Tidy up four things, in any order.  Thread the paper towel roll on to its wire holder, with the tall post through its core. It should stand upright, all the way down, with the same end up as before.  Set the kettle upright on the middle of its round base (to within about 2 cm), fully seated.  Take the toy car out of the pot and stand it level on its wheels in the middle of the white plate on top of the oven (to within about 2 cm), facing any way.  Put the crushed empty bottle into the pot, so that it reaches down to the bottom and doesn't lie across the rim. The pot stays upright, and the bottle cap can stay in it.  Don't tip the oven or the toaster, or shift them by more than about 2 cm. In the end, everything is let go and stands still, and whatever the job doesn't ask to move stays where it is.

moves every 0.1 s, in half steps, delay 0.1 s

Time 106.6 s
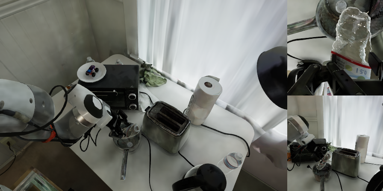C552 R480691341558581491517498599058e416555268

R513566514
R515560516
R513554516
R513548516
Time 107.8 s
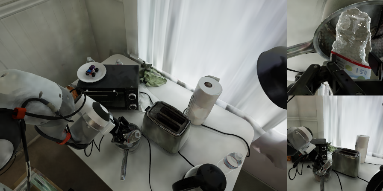C552 R480706341558581491517499599058e422559281

R510514512
R510512512
R510510512
R510510512
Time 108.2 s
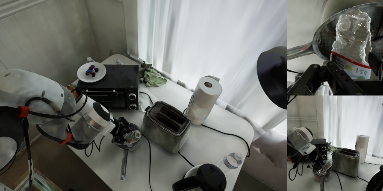C552 R480707341558581491517499599058e423560282

R510510510
R507508507
R505506503
hold
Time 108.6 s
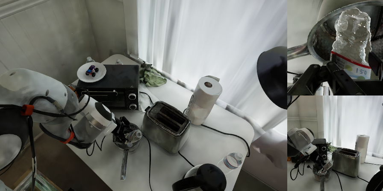C552 R482708343557581491517498598058e423560283

hold
R498496500
R496496501
R496496499
R498496498
R498496498
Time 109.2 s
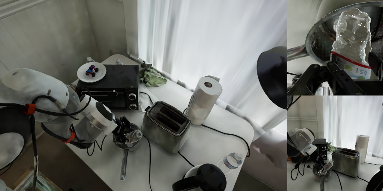C552 R482708343557581491517498599058e424561284

R500496498
R499496496
R499496496
R499496496
R500496498
R498496498
R497498496
R497498496
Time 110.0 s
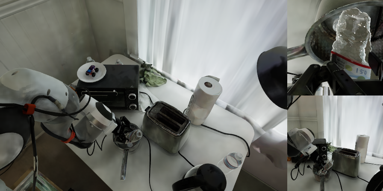C552 R482708343558581492517498599058e424561284

R499500496
hold
hold
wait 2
R500500498500500500520
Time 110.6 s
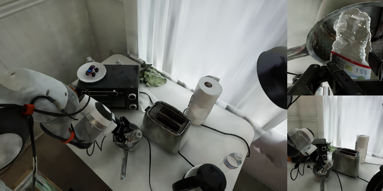C552 R482708343557581492517498599058e423560284

R500500498500500500520
R500500500500500500520
R502498500500500500513
hold
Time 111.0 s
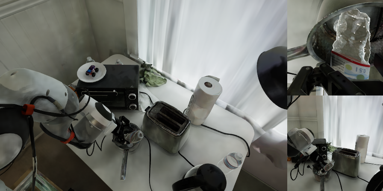C552 R482708343557581492517498599076e423560283

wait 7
R490486500
R478470502
R458442505
R440420507
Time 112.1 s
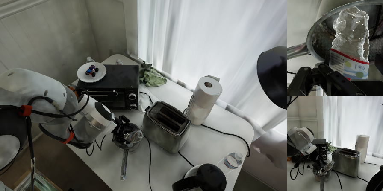C552 R481706343557581492517497598077e422559281

R434394508
R436378503
R451362497
R466352492
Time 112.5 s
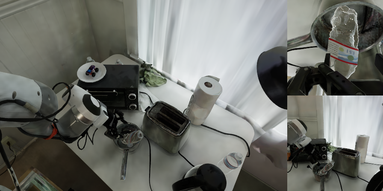C552 R474693345558581492518497598077e416555271

R478392490
R484436489
R484478489
R484502491
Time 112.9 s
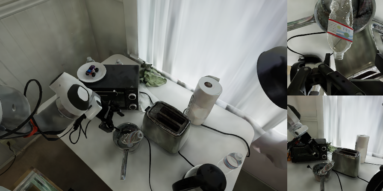C552 R472676345559581493517496598077e410553257

R487508496494500503500
R490504502
R495500505
R499500506
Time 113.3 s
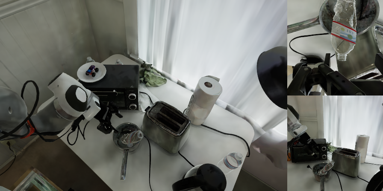C552 R470677344558581492517498598077e410553256

R501500506
R503498506
R503498506
R503500506
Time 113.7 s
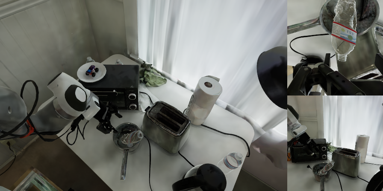C552 R470677344558581492517498599077e409553256

R503500504
hold
hold
hold
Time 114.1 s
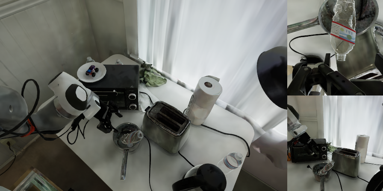C552 R470677344558581491517498598077e410553256

hold
hold
hold
hold
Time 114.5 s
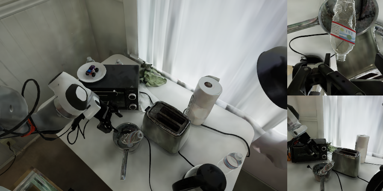C552 R470677344558581491517498598077e410553257

hold
hold
hold
hold
